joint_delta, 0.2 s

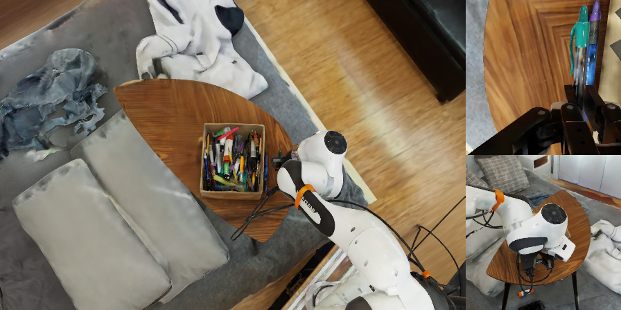R joints -10 -17 -25 -145 18 136 5, 409 -214 59, 25 21 -95, 73 61 33, 8. Camera 298 149 1503, 17 -19 -97, -74 -67 0

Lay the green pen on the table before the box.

R517534487500544525468492
